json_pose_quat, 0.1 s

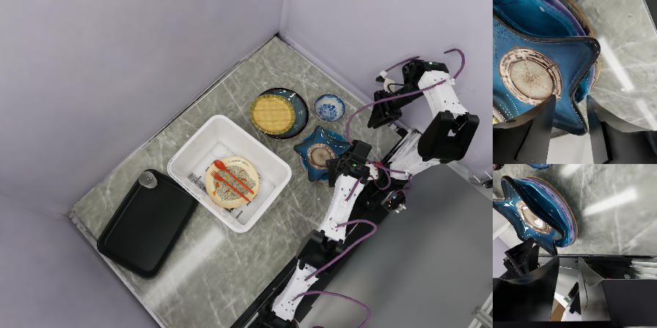R 182 -420 141, 33 44 -84, -51 -66 -54, 26. L 174 -193 81, 4 -30 -95, -73 64 -23, 42. Camera 188 232 1119, 21 -22 -95, -72 -69 0
{"right": {"position": [0.182, -0.420, 0.141], "rotation": [0.270, -0.908, 0.308, -0.088], "gripper": 0.026}, "left": {"position": [0.174, -0.193, 0.081], "rotation": [0.041, 0.397, -0.905, 0.146], "gripper": 0.042}}

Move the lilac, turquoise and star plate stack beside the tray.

{"left": {"position": [0.178, -0.195, 0.075], "rotation": [0.035, 0.407, -0.901, 0.148]}}
